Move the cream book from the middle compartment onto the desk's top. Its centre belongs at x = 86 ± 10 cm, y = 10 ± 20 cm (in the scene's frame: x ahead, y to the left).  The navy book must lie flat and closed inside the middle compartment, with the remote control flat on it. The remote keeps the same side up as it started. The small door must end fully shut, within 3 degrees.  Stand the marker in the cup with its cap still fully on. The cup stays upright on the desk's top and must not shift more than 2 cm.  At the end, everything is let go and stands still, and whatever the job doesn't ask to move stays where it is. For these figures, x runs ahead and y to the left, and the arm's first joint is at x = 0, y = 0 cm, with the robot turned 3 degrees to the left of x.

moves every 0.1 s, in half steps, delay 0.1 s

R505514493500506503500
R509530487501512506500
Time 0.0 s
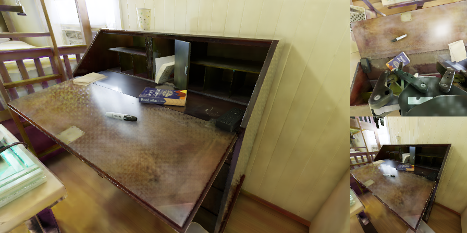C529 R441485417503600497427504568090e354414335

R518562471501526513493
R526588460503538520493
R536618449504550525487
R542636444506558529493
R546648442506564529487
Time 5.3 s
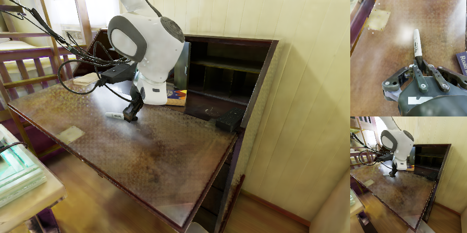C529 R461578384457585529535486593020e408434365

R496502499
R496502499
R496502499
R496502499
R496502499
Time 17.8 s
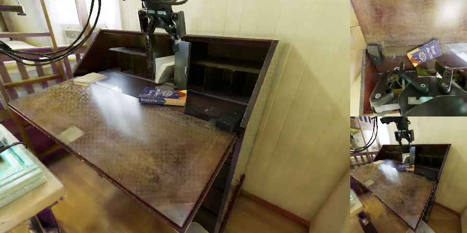C529 R496523388511596524420495559084e381417350

R703608386470508515500
R696606391469506513500
R691604395469506513500
R663608421473504510500
R640612444474504509500
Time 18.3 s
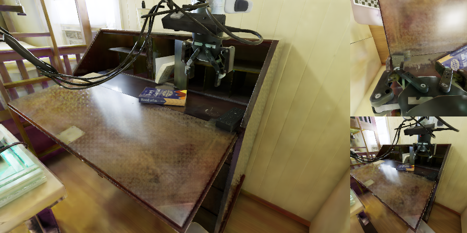C529 R525542369504599512424496564084e410434356

R606608474478502507500
R579600495479502505500
R557576503480502503500
R544552504483504503500
R534526500484506501500
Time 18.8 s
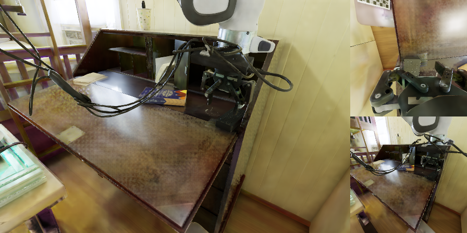C529 R538561366500600506423496564084e426452358

R528508495486506500500
R523500492486506500500
R519500491487504501500
R516502492487504501500
R517504490487504501500
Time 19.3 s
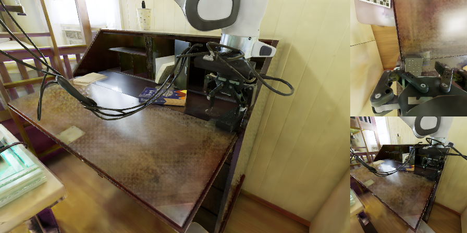C529 R540563367500600505423497564084e428455359

R517504493488506499500
R515502496491504499500
R511498498
R506496499
R501496498
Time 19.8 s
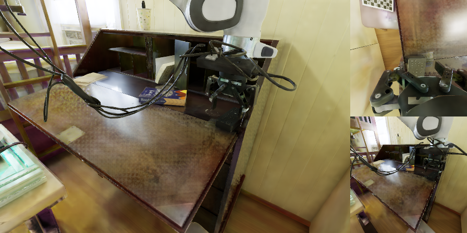C529 R542564366500600500425500566084e429458360

R500496497
R497498498
R496500499
R496500502
R496500502
R496500502
R496500502
R496500502
R496500502
R498520503
R498542506502496501500
R501556508502496501495
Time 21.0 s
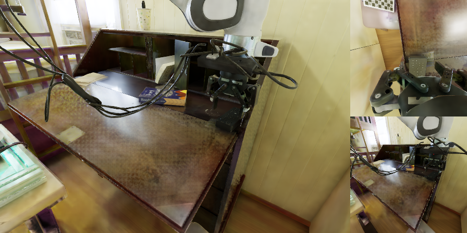C529 R542564365500600499425501566084e429459361

R505562511503496500495
R514556512502496497495
R521546512503496495500
R523528509505496493500
R524514507503498492500
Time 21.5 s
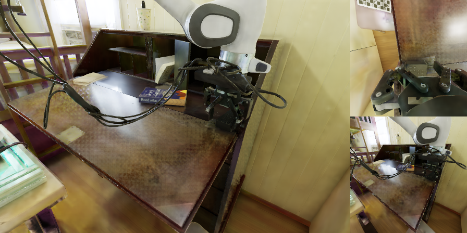C529 R540573366497600498424499565079e431462361

R524506507505498493500
R524502507505498493500
R521504508505498493460
R520506507505498493460
R518506505503498495460
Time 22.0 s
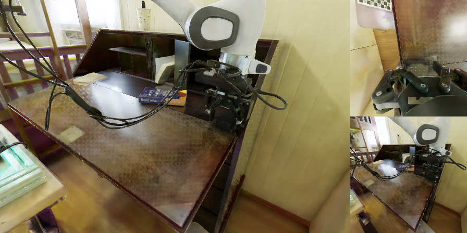C529 R541574367499600498424500565071e431463361

R512506504504498498460
R508504503503498500460
R506504502503498500460
R504504501503500500460
R503504500
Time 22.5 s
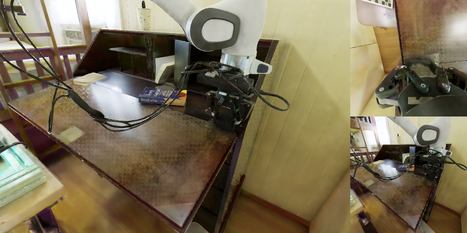C529 R542574367500600499423500564058e432464361

R503504500
R503504500
R503504500
R503504500
R503504500
R503504500
R503504500
R503504500
R503504500
R503504500
R503504500
R503504500
R503504500
R503504500
R503504500
R503504500
R503504500
R503504500
R495482507
R486460512500504500490
R474428523500508500490
R460398533500512500490
R433394550499522502490
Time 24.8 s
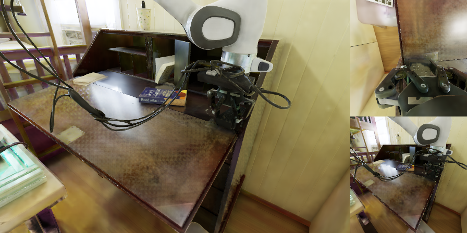C529 R543572369501600500423501564058e431462361

R403402559498532503490
R365428574498546506490
R342448582497556508490
R329464590497562505490
R324472591498566503490
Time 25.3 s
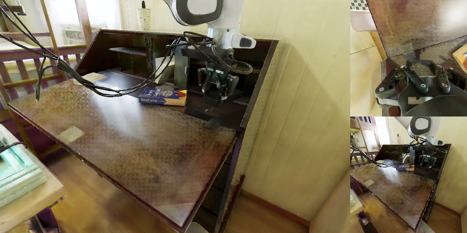C529 R532560384501600501439500579058e422450367

R317476589498568503490
R316480588498568503490
R315484585499568502490
R318488585499568502490
R331490574499562502490
